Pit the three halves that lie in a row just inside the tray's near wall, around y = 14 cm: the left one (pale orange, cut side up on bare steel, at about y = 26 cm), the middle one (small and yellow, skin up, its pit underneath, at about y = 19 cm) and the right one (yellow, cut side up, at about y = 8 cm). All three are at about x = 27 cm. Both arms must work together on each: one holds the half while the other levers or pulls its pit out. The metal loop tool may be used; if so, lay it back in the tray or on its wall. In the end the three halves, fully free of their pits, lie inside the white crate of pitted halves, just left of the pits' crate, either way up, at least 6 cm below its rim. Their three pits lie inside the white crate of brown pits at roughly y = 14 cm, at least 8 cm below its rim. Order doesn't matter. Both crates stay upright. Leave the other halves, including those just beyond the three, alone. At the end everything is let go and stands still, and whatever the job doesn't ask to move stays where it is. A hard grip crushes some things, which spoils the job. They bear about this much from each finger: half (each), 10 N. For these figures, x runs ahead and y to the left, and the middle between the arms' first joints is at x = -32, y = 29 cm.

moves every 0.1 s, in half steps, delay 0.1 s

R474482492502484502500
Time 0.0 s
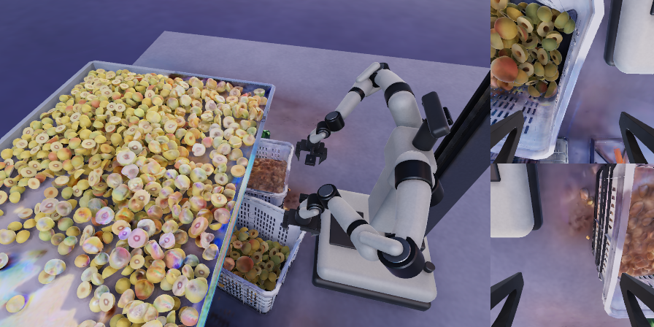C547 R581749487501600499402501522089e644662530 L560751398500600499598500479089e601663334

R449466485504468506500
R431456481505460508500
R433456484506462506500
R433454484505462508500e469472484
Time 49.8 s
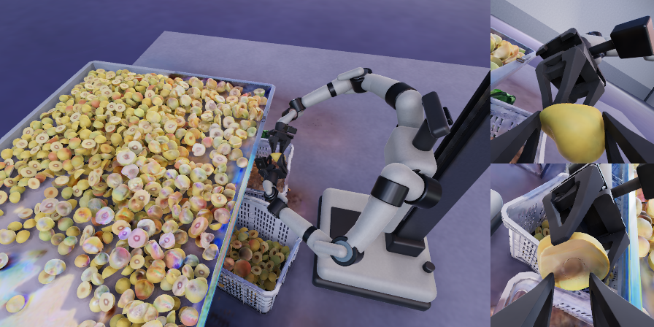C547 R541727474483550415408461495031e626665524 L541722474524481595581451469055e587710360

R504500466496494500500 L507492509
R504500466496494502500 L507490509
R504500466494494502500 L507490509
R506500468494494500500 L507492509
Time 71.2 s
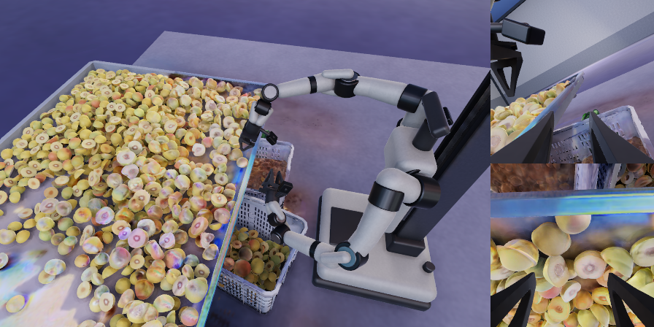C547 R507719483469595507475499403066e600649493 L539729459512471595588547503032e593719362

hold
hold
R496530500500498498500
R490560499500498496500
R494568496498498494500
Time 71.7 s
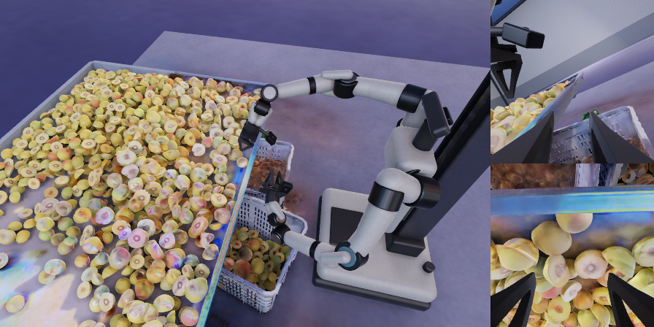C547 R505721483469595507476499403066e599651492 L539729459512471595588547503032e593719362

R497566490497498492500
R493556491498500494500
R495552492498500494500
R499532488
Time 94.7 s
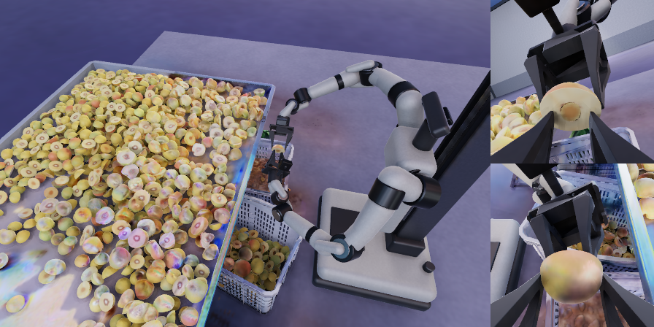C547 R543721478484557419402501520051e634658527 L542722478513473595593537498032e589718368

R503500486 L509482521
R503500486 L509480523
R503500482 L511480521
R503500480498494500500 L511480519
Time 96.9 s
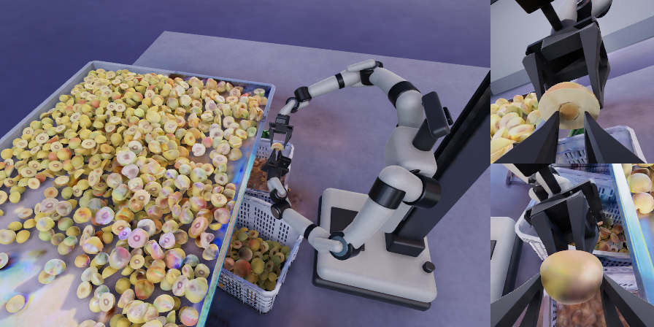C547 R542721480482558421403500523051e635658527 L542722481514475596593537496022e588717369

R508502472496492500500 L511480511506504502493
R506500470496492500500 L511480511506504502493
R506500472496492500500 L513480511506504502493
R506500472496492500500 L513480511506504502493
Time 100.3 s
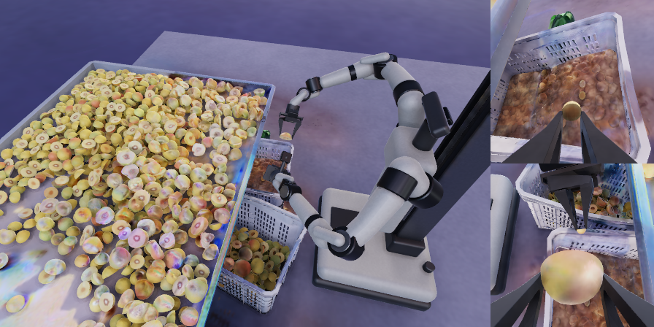C547 R552721498478572434403489520051e646651527 L539748476494555583593534484016e581696360

R509498519506498502500 L495526514464492506500
R507496516506498502500 L495528514464490504500
R507498514506498502500 L493530512464490504500
R505498512506500502500 L493534510464490504500
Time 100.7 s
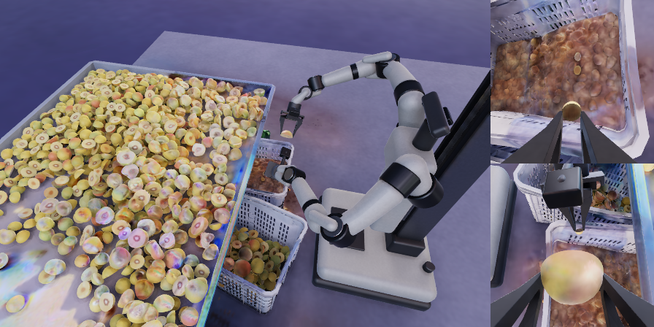C547 R553721501476573436403486520051e648650527 L539755477487576564593532481016e577692369

R505498510506500502500 L495534516466492504500
R505496510506500504500 L495536520470494502500
R505496512506498504500 L496540524474494500500
R505498512 L495544522478494501500
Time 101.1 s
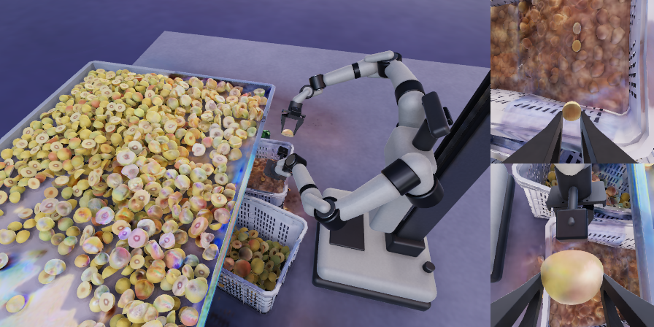C547 R554721503475575439403484520051e650649527 L537763480481588544593530480016e574691383

R503498510504500502500 L496546524478496501500
R505498512506500502500 L496548524478496499500
R505496512506500502500 L498548526484496497500
R503496510506500502500 L498548524488498497500
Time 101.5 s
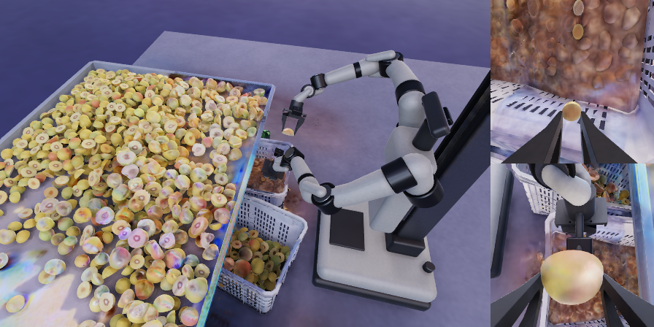C547 R555721504474576440403483520051e651648527 L534772484477593529593529479016e575693398

R503498510506500502500 L499554518492500497500
R505498510506500502500 L499554518
R505498512506500502500 L501556518
R503496512506498502500 L497554518
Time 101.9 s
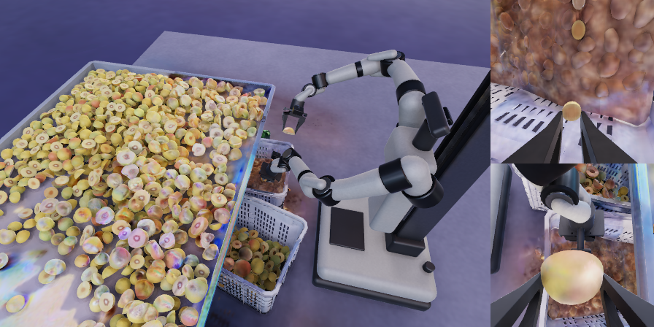C547 R556721506473577443404481519051e652647527 L532782487476594523593529478016e578696408

R503498512506498502500 L497552518
R505498512506500502500 L499552520
R503496508 L505534516
R502496506 L509530515
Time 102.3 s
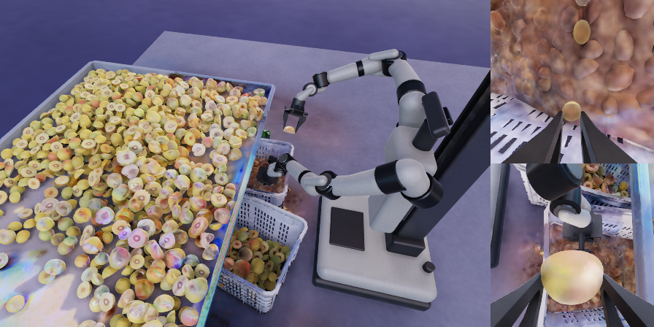C547 R557721507473579445404480519051e653647527 L529792489476594523593529479016e582700416

R502498506504500502500 L501532514
R503498508 L503534512
R504498506 L511524509502500494500
R502498506504498502500 L515520511502500494500
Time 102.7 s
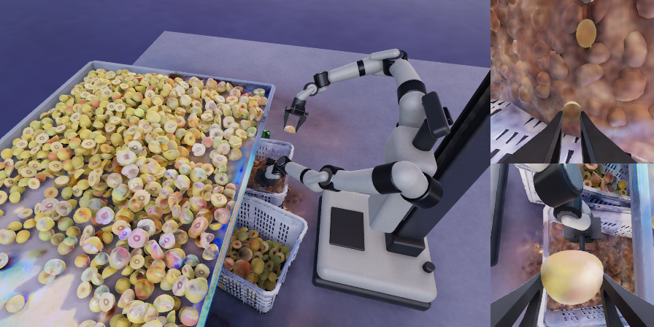C547 R557720508472579446404479519051e654646526 L527797490475594523593530479016e585700424

R502498506 L507520511
R502498504 L509522509
R502498504 L516526503500502494500
R502498504 L512520505
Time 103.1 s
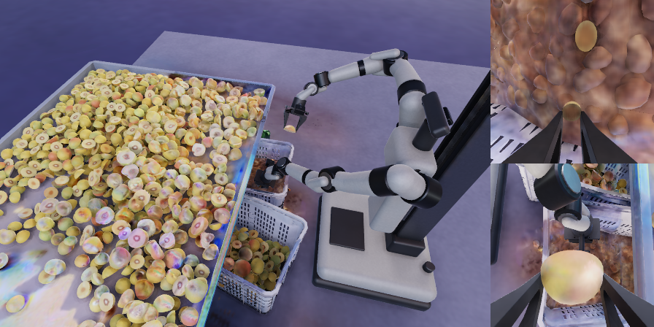C547 R557720509472580447404479519051e654646526 L527800491475594523593529480016e586703425

R502498504 L507514509
R502498506 L507514511
R500498504502500502500 L511516509502502494500
R500500502 L514512507502502494500
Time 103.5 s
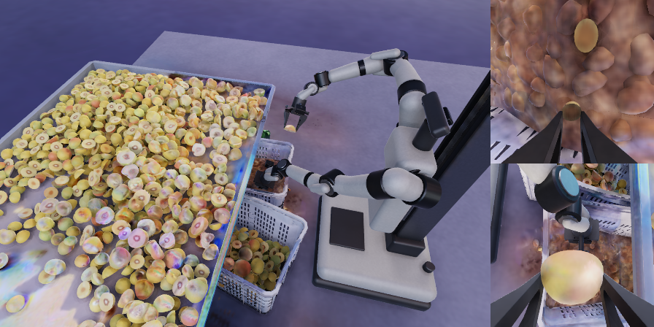C547 R557720509472580447404478518051e654646526 L526802491475594523593529479016e588708425

L512508507
L508504507e504510496
L508504505
L508504501
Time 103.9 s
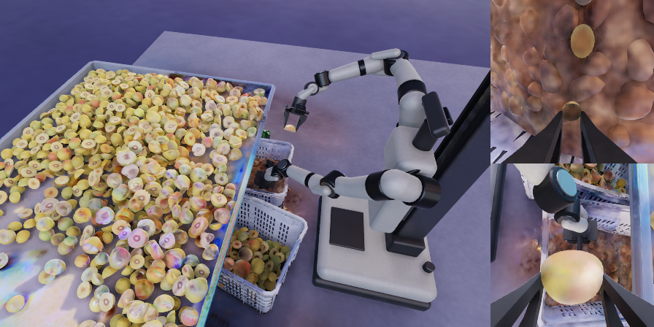C547 R557720509471580447404477518051e654646526 L527802492476594524593529479016e589710425

L506506498
L502506494
hold
L504502502
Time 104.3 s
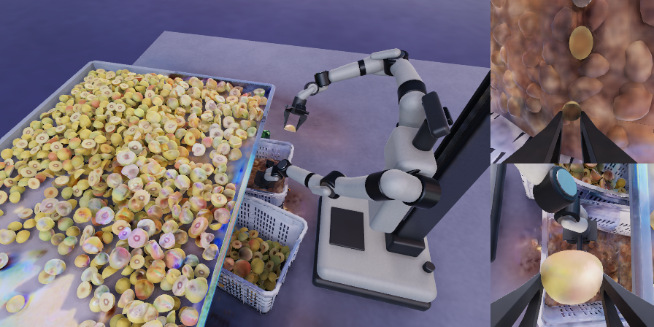C547 R557720509471580447404477518051e654646526 L527802493477594524594528479016e589710425

hold
hold
hold
hold
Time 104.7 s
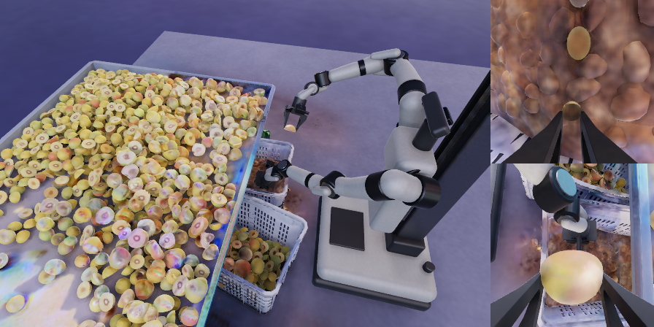C547 R557720509471580447404477518051e654646526 L527803492477594524594528479016e589710424

L502498502500500500524
L500498500500500500524
L505470492500498500514
L511442483
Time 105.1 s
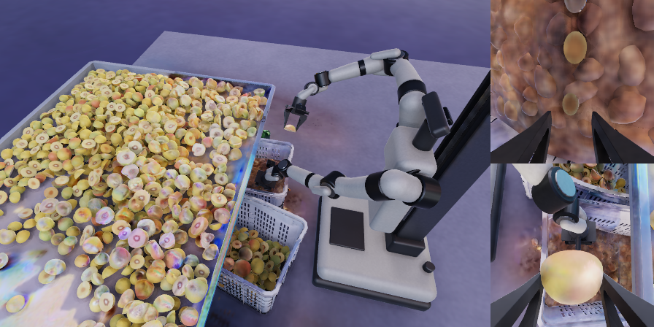C547 R557720509471580447404477518051e654646526 L529802493479595525594526478037e589711423

L502424468e480530401
L490454463e492530431
L501472460
L518462463
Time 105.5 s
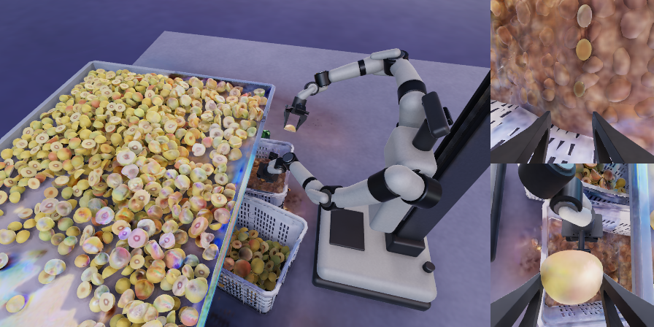C547 R557720509471580447404477518051e654646526 L530789491477594526593529479038e586713411

L518436475
L505450488
L507456482
L514454467
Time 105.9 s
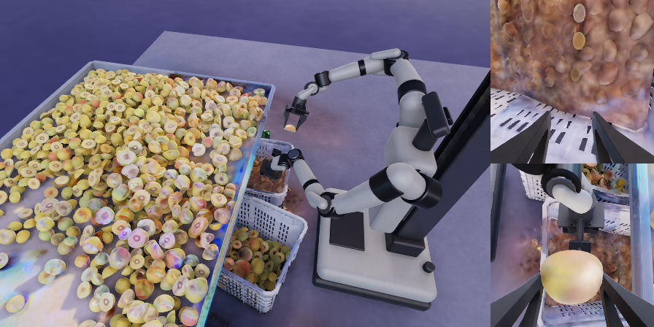C547 R557720509471580447404477518051e654646526 L533778488477594526593528479038e583712402

L514440463
L503458478
L504466468
L511462455496500496500
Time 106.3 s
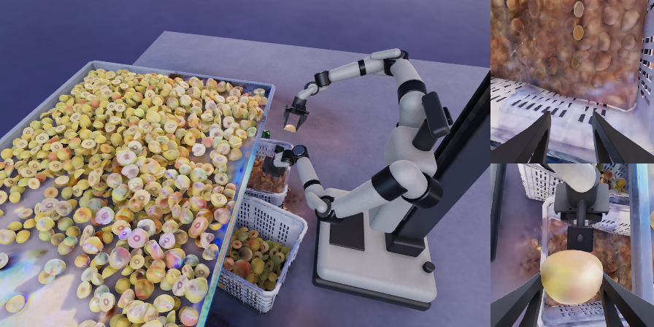C547 R557720509471580447404477518051e654646526 L535768484477594525593528479038e580708395

L510448445496500496500
L500464464
L502470462496498498500
L509464450496498494500
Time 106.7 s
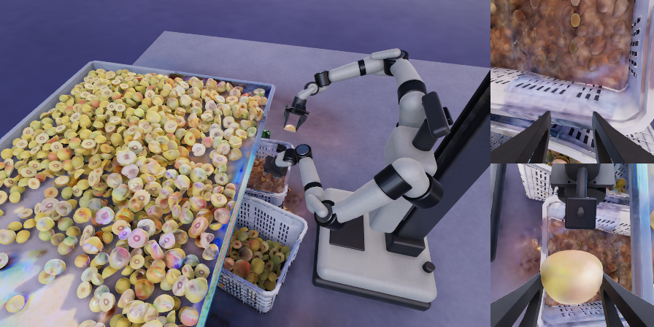C547 R557720509471580447404477518051e654646526 L537760476479595525594526478038e578703387

L504450440496498496500
L499468460
L499474454496496498500
L508468444498498494500
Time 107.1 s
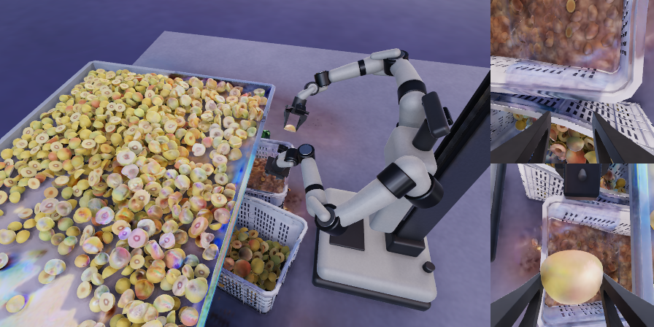C547 R557720509471580447404477518051e654646526 L538752468481596523594524477038e576698379

L504462432496498496500
R494504472502502498500 L499468426494496498500
R488510443504502498500 L505478426494496496500
R485510427506500498500 L503480424494496496500
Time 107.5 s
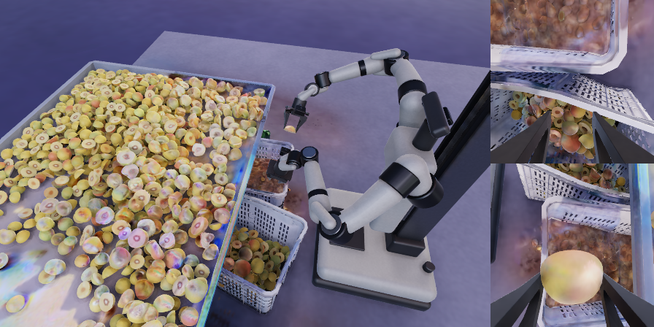C547 R557721507471581449404477519051e654646526 L539746456484596521595521477038e577692369

R487504451 L501490450
R487504453504500498500 L503494450496498498500
R484510445506504498500 L508494438496500498500
R483512423504500498500 L505496420494498498500
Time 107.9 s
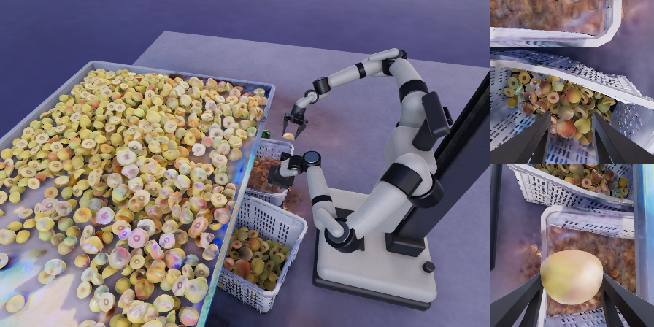C547 R555723496471583452405478520051e652646526 L540743445485597519596520478038e579688360

R488504445 L504504444494498498500
R487504455502500498500 L507504450494500496500e516472465
R485510447506504498500 L512500443496500496500e523466457
R483510421504500498500 L501496420494498500500
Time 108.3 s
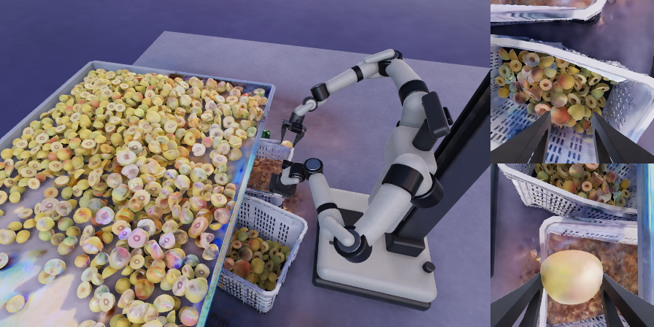C547 R552724486471585455405478520051e647646525 L541743434488598516596516477038e583684351

R490506439 L498498444
R489506451502500498500 L501500448496498500500
R486510445504504496500 L510502441498500496500
R485510421504500496500 L505500420494498498500
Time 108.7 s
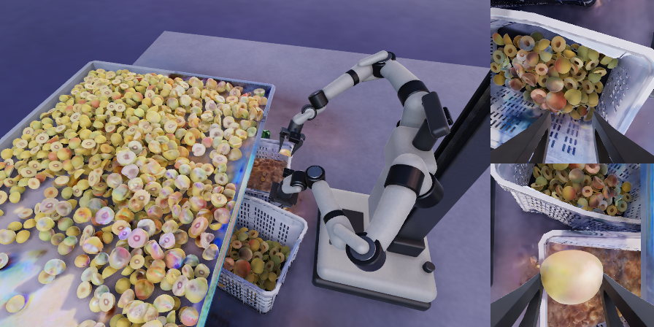C547 R550726476471586458405478521051e641647524 L541742422488598513596515477038e588678343

R492506439 L500502442494496500500e528456474
R491510449502500498500 L505502450e528452478
R487516447504504498500 L504494442498500500500
R487520429504502498500 L498494414492496499500
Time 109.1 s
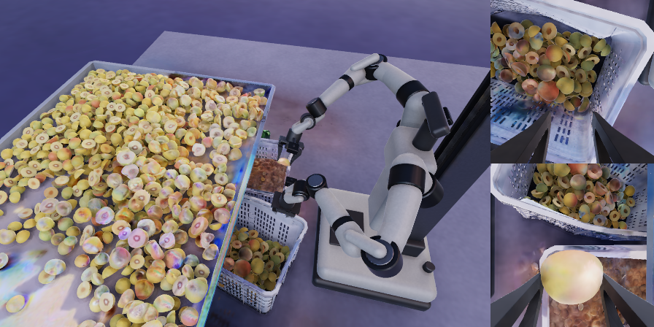C547 R548729465472587461405479521051e633649522 L543742410490599511596512477038e595671337

R491514447e458524491 L500496444
R493520453502500496500e459530489 L505496452
R491532451504504494500 L506496442498500498500e537450486
R490538435506502494500 L503498418494496498500e545442487
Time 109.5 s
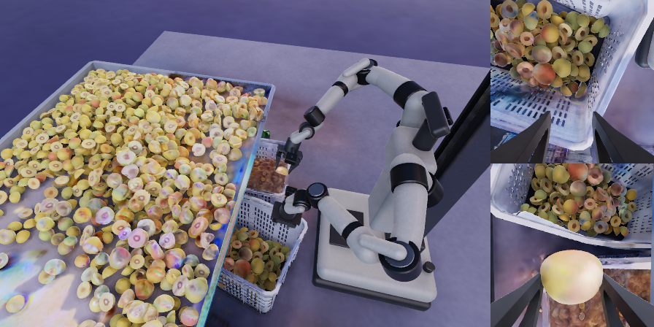C547 R546732454472589464405479521051e624653519 L543742399491599508597511476038e601663332

R493524455 L496496444496496502500
R491528459504502496500 L495490450496498504500
R487540457506506494500 L504494442496500498500
R492550441507504492500 L505496424494496498500
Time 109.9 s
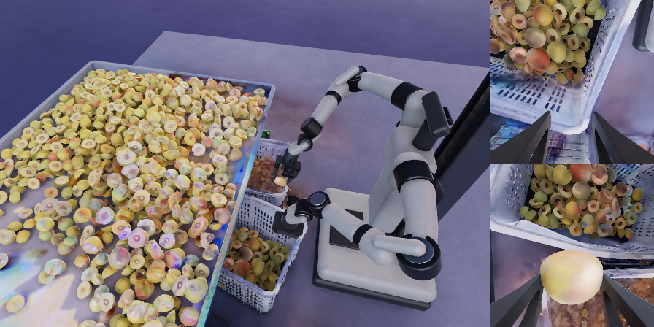C547 R544738446473591468405480522051e614659514 L543741387491599505597510476038e608656331

R496552436507504492500 L502492434496494498500
R492554445507506492500 L505486450
R494558445507504492500 L503484456498498498500
R496534464504502494500 L500488470
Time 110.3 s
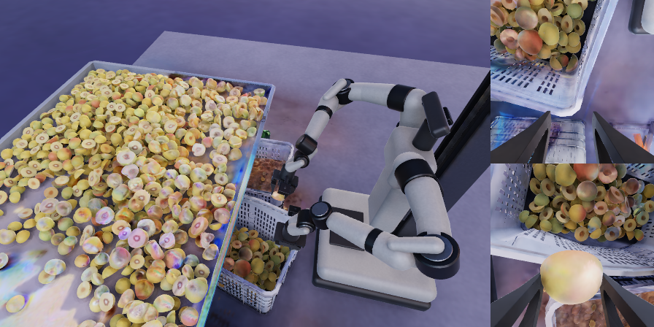C547 R542749436476594474405482524051e604667506 L544739376492600503597508477038e614650329

R496536464504502496500 L501484478
R492550463506506494500 L501478482500500498500
R495562452509506493500 L500474476
R497562450506502494500 L500472474500498498500
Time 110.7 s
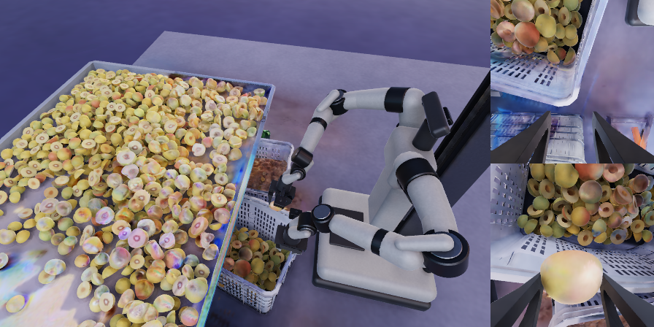C547 R540757429478595479405484527051e598675497 L544736372493600502597507477038e617647329

R493564455504502496500 L502474474
R492568465504502494500 L500472476500496496500
R492568469 L500474476
R494568468 L501474478
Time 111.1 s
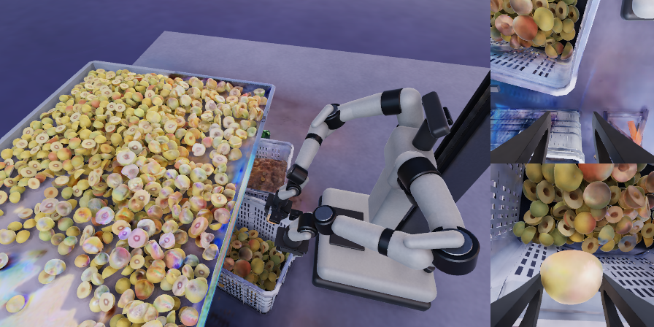C547 R537770423479596484405484528051e594684487 L544731367495600502597505477038e620644329

R496570470e499554460 L502474476500498498500
R496574474e501552460 L500472476
R496574474 L500472476498498498500
R494570476 L501474478
